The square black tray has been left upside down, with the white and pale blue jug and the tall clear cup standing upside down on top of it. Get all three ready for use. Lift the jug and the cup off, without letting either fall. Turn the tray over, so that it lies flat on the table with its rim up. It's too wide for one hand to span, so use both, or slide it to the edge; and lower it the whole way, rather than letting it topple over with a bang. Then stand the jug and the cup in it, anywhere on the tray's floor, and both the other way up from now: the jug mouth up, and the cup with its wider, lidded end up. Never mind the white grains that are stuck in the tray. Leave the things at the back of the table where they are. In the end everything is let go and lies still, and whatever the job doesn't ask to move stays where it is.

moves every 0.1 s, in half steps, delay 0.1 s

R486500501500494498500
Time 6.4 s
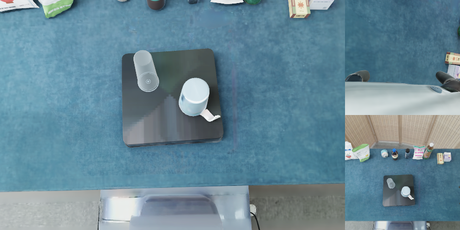C575 R606625295470587538487457589100e617553217 L392627287534580549492450586096e386556210

R470502502500488494500
R436504505497474490500
R410506507495462486500
R386506509495452482500
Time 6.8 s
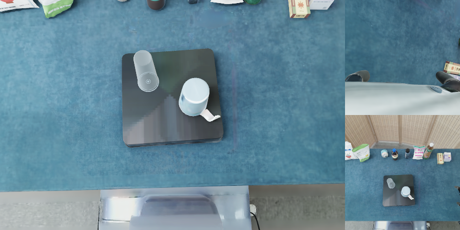C575 R598625295470589534474459587100e617553220 L392627287534580549492450586096e386556210

R376506508496448480500
R370506508494446480500
R370508508494446480500
R370506508494446478500
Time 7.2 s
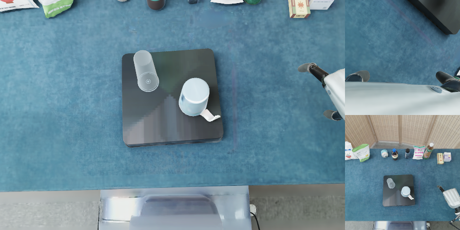C575 R573626297474594520439467573100e614549230 L392627287534580549492450586096e386556210

R372508506494448478500
R372506508496448478500
R372506508496446478500
R370504510496446480500
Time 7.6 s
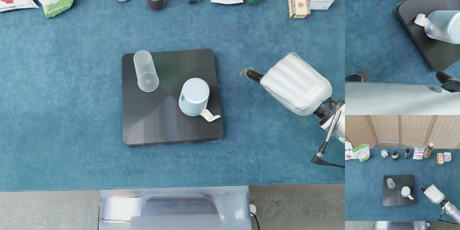C575 R551628298482598510416479550100e610544242 L392627287534580549492450586096e386556210

R372506510496446478500
R384508509496450480500
R394506508499454482500
R426504506501468486500
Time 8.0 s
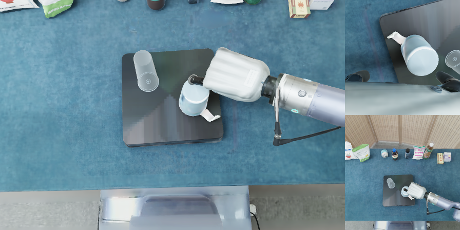C575 R525629300493600501402493517100e597539257 L392627287534580549492450586096e386556210

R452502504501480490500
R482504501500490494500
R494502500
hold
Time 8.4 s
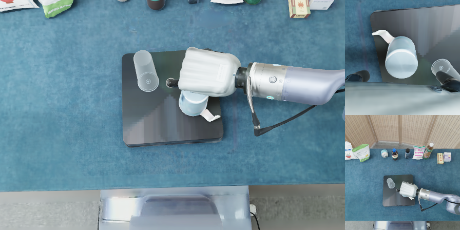C575 R514630301500600500400500500100e588537264 L392627287534580549492450586096e386556210

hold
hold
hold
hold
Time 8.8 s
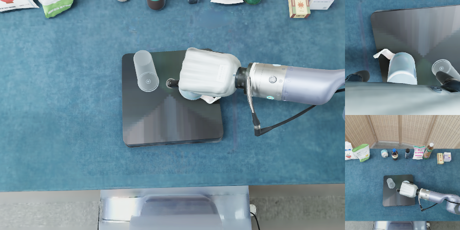C575 R514630301500600500400500500100e588537264 L392627287534580549492450586096e386556210

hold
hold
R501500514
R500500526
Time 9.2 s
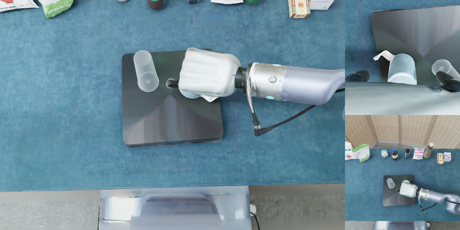C575 R515630301500600500400500500100e588537264 L392627287534580549492450586096e386556210

R500504548
R499510560
R500526552
R497538534
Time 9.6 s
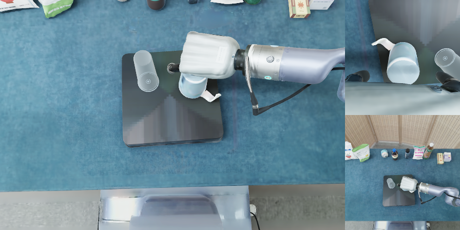C575 R515631312500600500400500501100e584540267 L392627287534580549492450586096e386556210

R499548512
R498546502
R500536496
R502524498
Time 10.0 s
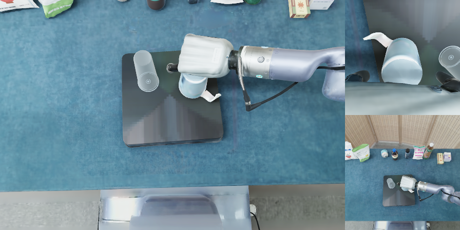C575 R514640314500600500400500500100e581548270 L392627287534580549492450586096e386556210

R502510500
R502504500
hold
hold
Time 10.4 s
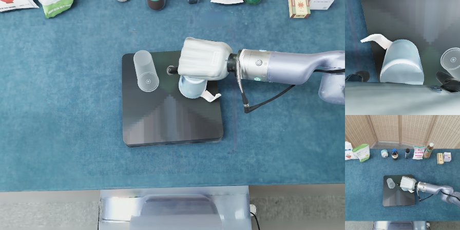C575 R515642314500600500400500500100e581551270 L392627287534580549492450586096e386556210

hold
hold
R500500500500502500460
R500500500500500500460
R500500500500500500460
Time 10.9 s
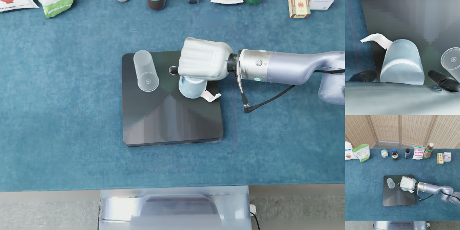C575 R515642314500600500400500500079e581551270 L392627287534580549492450586096e386556210

R500500500500500500460
R500500500500500500460
R500500500500500500460
hold
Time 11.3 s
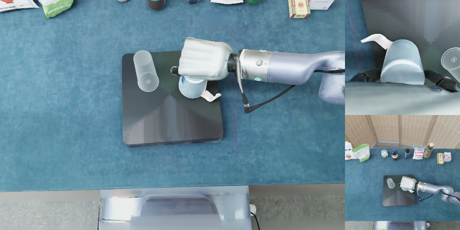C575 R515642314500600500400500500064e581550270 L392627287534580549492450586096e386556211

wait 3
R500490500 L513498507498502496500
R500480500 L525498514497502490500
R500466506494508506490 L553494532494506480500
R499458512489512513490 L572492545492510475500
R502462520480522522490 L593488559490512469500
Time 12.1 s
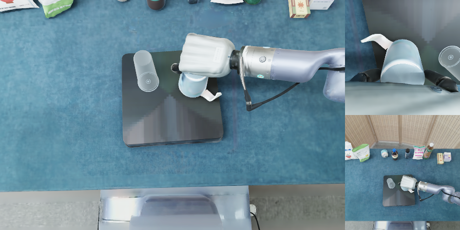C575 R515638315497600496400497503064e582548270 L399627291543578546490454588096e386554214

R504468526474528528490 L603490564487512463500
R506476532470534532490 L609488566487514461500
R504478532467534537490 L607488566485514463500
R504480532467536537490 L607488566487514463500
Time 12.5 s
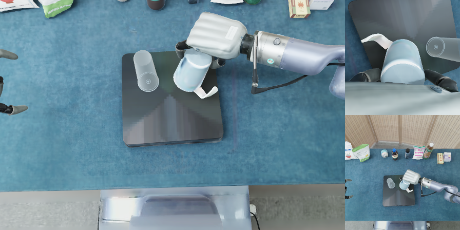C575 R515632319478596482404483523064e584549269 L417625302563568536487463592096e386551223

R506480532469536535490 L609488566487514463500
R504480532465536535490 L611490564487514463500
R507482534465536535490 L609488564487514463500
R507480534467536535490 L609490564487514463500
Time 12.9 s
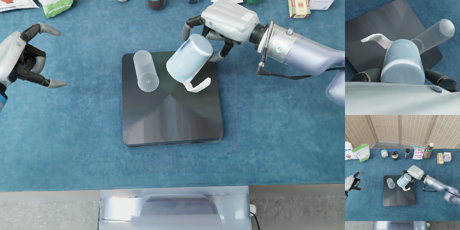C575 R516628325445577467423468555064e587555267 L441622317585548522487478597096e390551237

R506482532467536535490 L611490564487514463500
R504482530465536537490 L611492564487514463500
R504482528465536537490 L611492564487516465500
R504482530465536535490 L611492560487514465500
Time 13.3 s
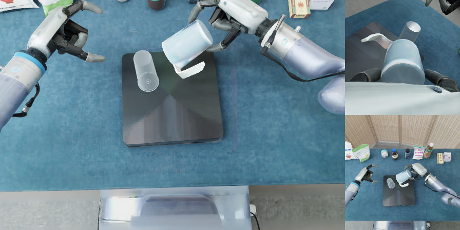C575 R517624332420551469449469580064e589557265 L463620330596525511492490599096e396556249

R504480530465538537490 L613490558489514467500
R506480530465538537490 L600494544490512475500
R506480530463536537490 L585496532495510482500
R506482530466532533490 L558498518497506488500
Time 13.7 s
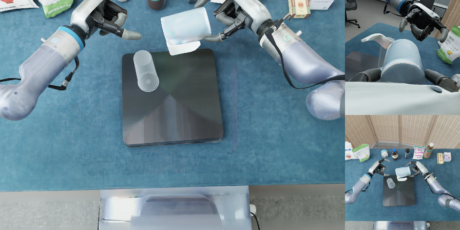C575 R518621337405525480475480595064e591558264 L481618340600505502498498600096e405563258

R506482526470530530490 L537500507
R501486518480522522490 L514500503
R499488512487514515490 L506498502
R499492508494506506490
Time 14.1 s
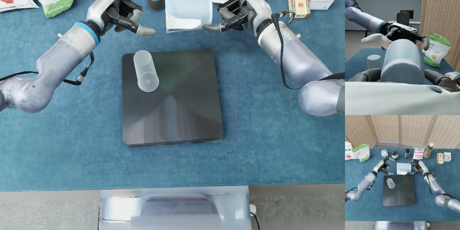C575 R519618342400502498498498600064e591557264 L489618342600500500500500600096e409566261

R498496504
hold
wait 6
L506502500
L512502499
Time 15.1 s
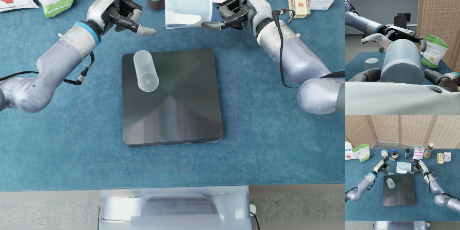C575 R519617342400500500500500600064e591557265 L489618342600500500500500600096e409566261

L526502498
L536502499
L540502497
L538502497
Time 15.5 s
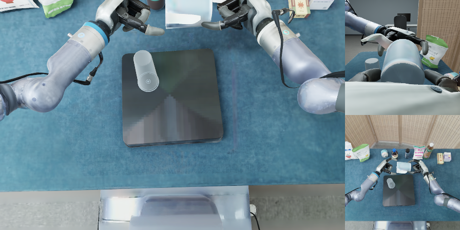C575 R519617342400500500500500600064e591557265 L495619343600501500500499600096e412567263

L528500498
L520500496
L506502498498500500460
L502502498498500500460
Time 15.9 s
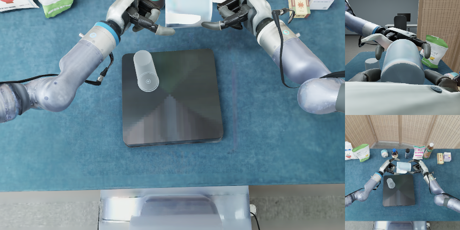C575 R519617342400500500500500600064e591557265 L500618342600500500500500600086e415568265

L500502498500500500460
L500502498500502500460
L500502498500502500460
L500502498500500502460
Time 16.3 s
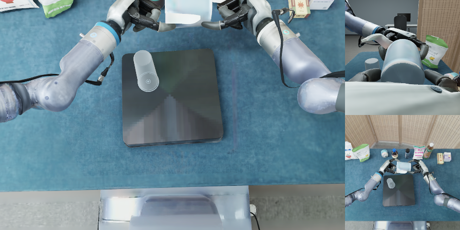C575 R519617342400500500500500600064e591557265 L500618343600500500500500600073e415568265

hold
hold
hold
hold
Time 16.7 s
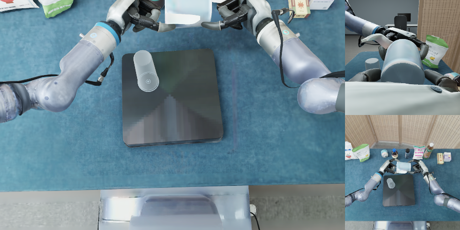C575 R519617342400500500500500600064e591557265 L500618342600500500500500600073e415568265

R502500500500502500537
R502500500500500500537
R500498500500500502525
R500502498500500500507
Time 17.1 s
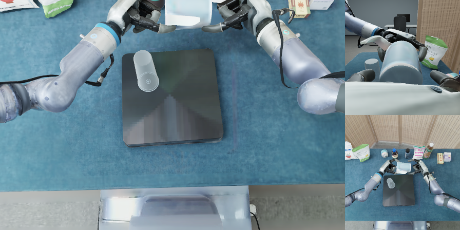C575 R519617342400500500500500600086e591557265 L500619342600501500500500600073e415568265

hold
hold
hold
hold
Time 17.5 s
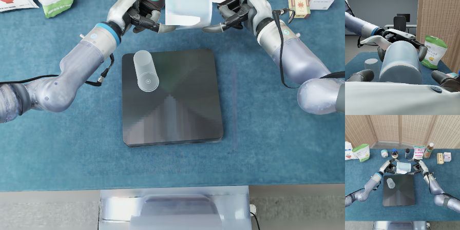C575 R519617342400500500500500600088e591557264 L500619342600501500500500600073e415568265

hold
R512500499 L490500501
R524500500 L480500500
R554502492 L454508504503502510490
R573502482 L436512509503506518490
R581510464 L421522516509508533490
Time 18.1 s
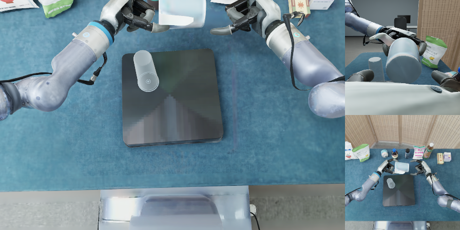C575 R523617341400499500500500600088e594557262 L496619342600502499501499600073e413567264

R574512450 L415530517512512547490
R553510456 L415532521514512553490
R536506467 L417532522516514557490
R513500483 L421532522514514557490
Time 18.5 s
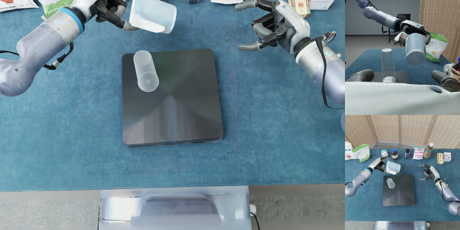C575 R538619332400500500500500600088e603556253 L478624346593535492511492599073e409558263

R506500496 L419532522514514557490
L419530522514514555490
L419532522514516557490
L419532522514514557490
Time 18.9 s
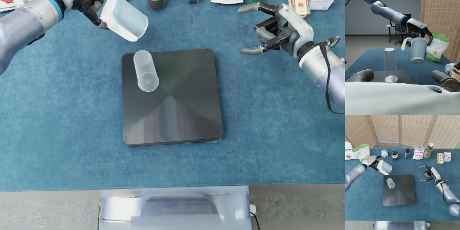C575 R540620331400500500500500600089e604556252 L462630351571570489526488596073e410552264

L419532522514514557490
L419532522512512553490
L419532522514512553490
L427536520512512551490
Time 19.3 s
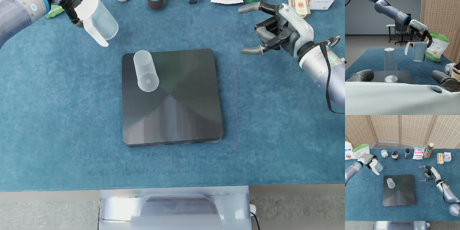C575 R540620331400500500500500600089e604556252 L446636356535593493541491591073e412550266

L433538517512510547490
L447542514509508537490
L462548507506506524490
L480546504503504514490
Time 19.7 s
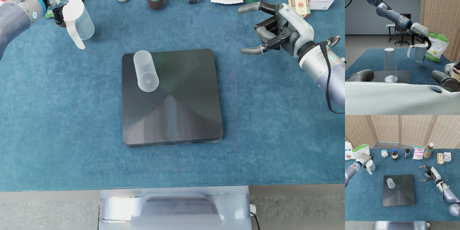C575 R540620331400500500500500600089e604556252 L434643360505600500549498587073e415554268

L490544499500502506490
L496530496
L496520496
L496508498500500502529
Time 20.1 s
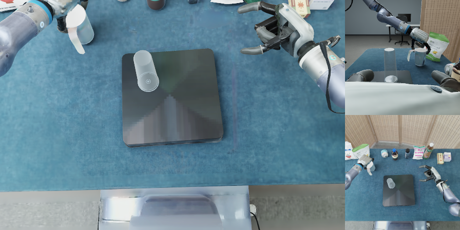C575 R540620331400500500500500600089e604556252 L432650360501600501550499586073e417560268

L494504498500500502529
L496504498498498500522
L494504496498498500506
L496504498
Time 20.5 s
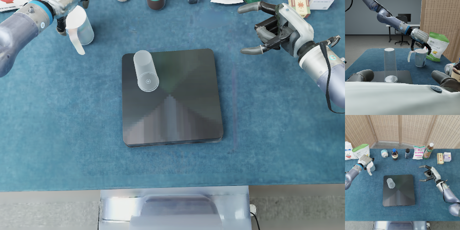C575 R540620331400500500500500600089e604556252 L432650360500600501550499586088e417561268

L496502498
L498502498
L498502498
hold
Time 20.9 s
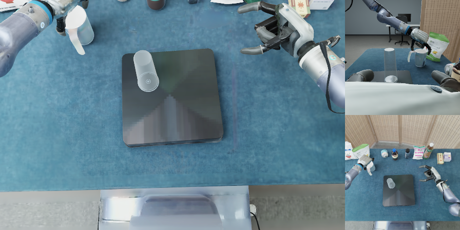C575 R540620331400500500500500600089e604556252 L432651360500600500550500587089e417561268

hold
hold
L498490500
L500478500
L513456491502504500493
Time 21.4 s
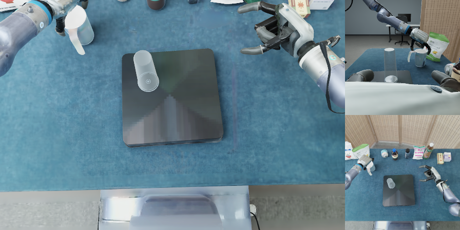C575 R540620331400500500500500600089e604556252 L432650360500600500550500587089e417559268

L529442482502508498493
L553438462500512496500
L572440448500518498500
L591448433500524496500
